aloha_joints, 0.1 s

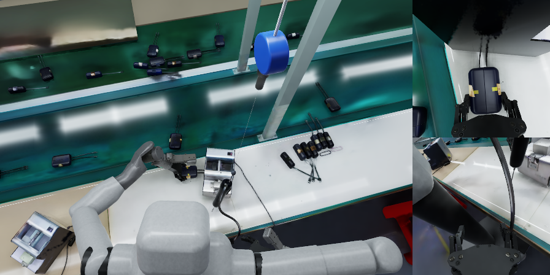R joints -49 101 -41 -114 49 -50 16, 94 -204 92, 25 88 -40, 84 -40 -36, 72. L joints -42 32 58 -86 -2 41 -60, 429 50 27, 6 -48 -88, -99 -11 -1, 62. Camera -35 -43 1296, 46 0 -89, 4 -100 2
[-0.728, 0.564, 1.004, -1.501, -0.029, 0.715, -1.043, 0.85, -0.860, 1.766, -0.718, -1.983, 0.860, -0.866, 0.274, 1.00]

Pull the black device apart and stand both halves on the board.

[-0.722, 0.605, 0.995, -1.548, -0.030, 0.704, -1.045, 0.62, -0.860, 1.740, -0.747, -2.012, 0.787, -0.871, 0.169, 1.00]
